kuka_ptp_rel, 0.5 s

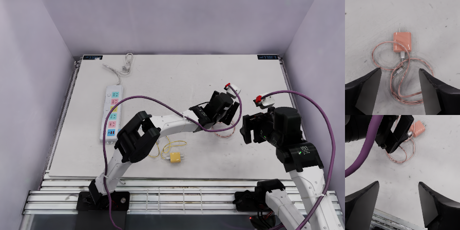R joints 9 38 46 -44 -10 -6, 216 -244 218, 76 30 -57, 35 -94 -1, 61. L joints -58 130 99 -3 -19 -12, 363 -185 96, 69 -50 -53, -58 -81 0, 62. Camera -179 11 962, 52 3 -86, 1 -100 -3

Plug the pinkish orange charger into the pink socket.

R: GRIP(61.7)
L: PTP_REL {A1 0.54, A2 10.74, A3 9.23, A4 1.07, A5 0.46, A6 0.44}
L: GRIP(61.8)
